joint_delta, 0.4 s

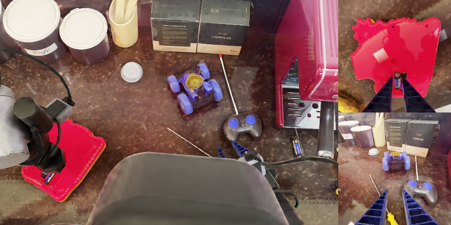R joints 26 -44 28 -140 15 22 -56, 305 -121 69, 83 44 -34, 47 -88 0, 31. L joints -48 88 -57 -135 73 72 53, 252 263 46, 8 -4 -100, -47 -88 0, 20. Camera 61 -13 931, 34 2 -94, 7 -100 0

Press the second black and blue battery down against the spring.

R500500500500500500500501 L485514514493530511502498
